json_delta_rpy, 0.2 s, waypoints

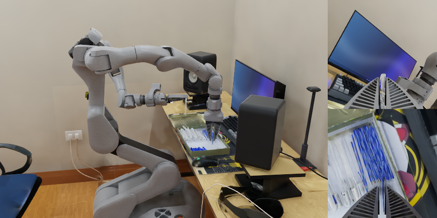R 607 -82 16, 1 5 -100, 95 -30 0, 12. L 491 126 193, 96 -27 11, -28 -77 57, 11. Camera 108 -1759 819, 13 93 -34, 99 -13 0

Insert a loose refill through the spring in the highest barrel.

{"right": {"position": {"x": 1.4, "y": -0.6, "z": -0.5}, "rotation": {"roll": -0.1, "pitch": -0.1, "yaw": 0.0}, "grip": 0.11}, "left": {"position": {"x": 0.0, "y": 0.1, "z": -0.2}, "rotation": {"roll": 0.0, "pitch": 0.1, "yaw": 0.1}, "grip": 0.00}}
